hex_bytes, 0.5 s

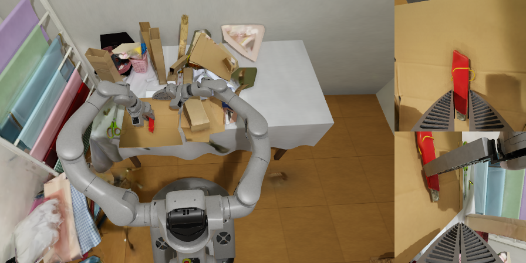R -248 1059 781, -86 47 20, -48 -88 4, 0. L -268 1116 673, 17 96 22, -98 18 -5, 26. Camera 1165, 0 88 47, 100 1 0

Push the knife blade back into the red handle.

8068037FE800800800FFF8147FC80B80380D80BE73
